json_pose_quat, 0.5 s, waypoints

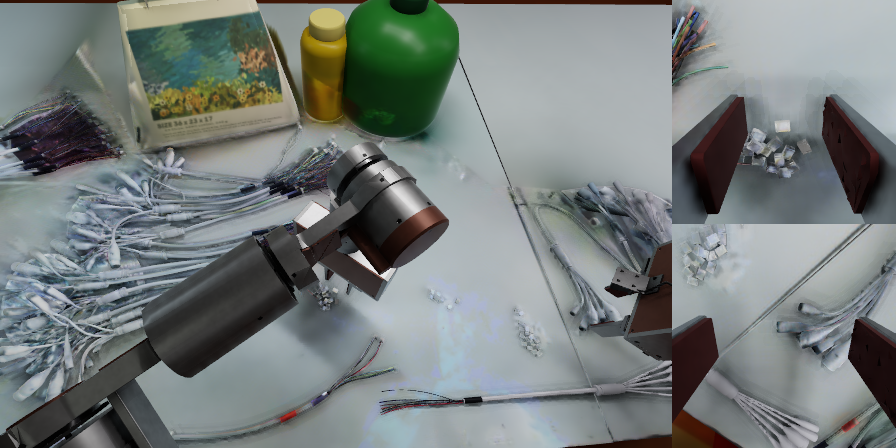R 414 -350 102, 10 1 -100, 76 -64 7, 65. L 508 43 27, 0 0 -100, -62 -78 0, 38. Camera 303 87 587, 49 -7 -87, -6 -100 4
{"right": {"position": [0.414, -0.350, 0.102], "rotation": [0.017, 0.905, 0.422, 0.046], "gripper": 0.065}, "left": {"position": [0.508, 0.043, 0.027], "rotation": [0.002, -0.944, 0.331, 0.002], "gripper": 0.038}}

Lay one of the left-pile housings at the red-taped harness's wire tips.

{"right": {"position": [0.441, -0.280, 0.053], "rotation": [0.003, 0.877, 0.480, 0.002], "gripper": 0.056}, "left": {"position": [0.509, 0.043, 0.012], "gripper": 0.017}}
